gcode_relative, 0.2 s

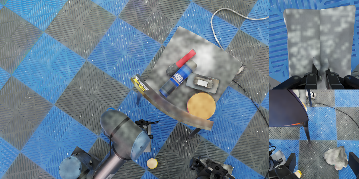R 378 -296 320, 47 -1 -88, -1 -100 1, 87. L 328 27 -305, 0 0 -100, 51 -86 0, 13. Camera 319 -59 1617, 13 15 -98, 53 -84 -6

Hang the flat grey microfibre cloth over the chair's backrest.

T2 G91 G1 X0.8 Y1.3 Z26.4 A0.0 B0.0 C1.5 S0.0
